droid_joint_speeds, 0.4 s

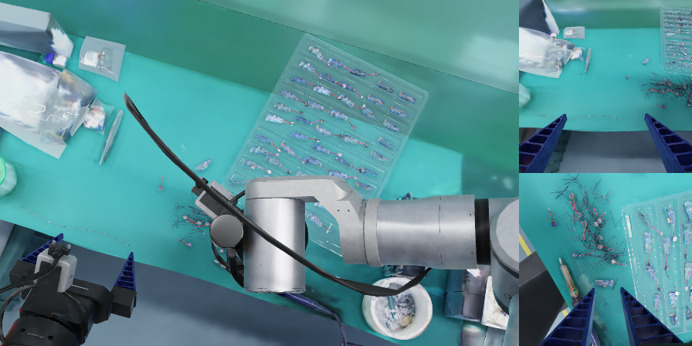R joints -82 -32 91 -104 -66 67 -51, 287 -7 43, 8 12 -99, 85 -53 0, 35. L joints 49 17 -11 -141 9 29 93, 244 228 89, 80 -10 -59, -14 -99 -2, 103. Camera 197 -15 1016, 19 2 -98, 12 -99 0

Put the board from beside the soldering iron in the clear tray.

[0.01, -0.03, 0.02, -0.06, 0.02, 0.00, 0.01, 0.66, 0.00, 0.00, 0.00, 0.00, 0.00, 0.00, 0.00, 0.00]
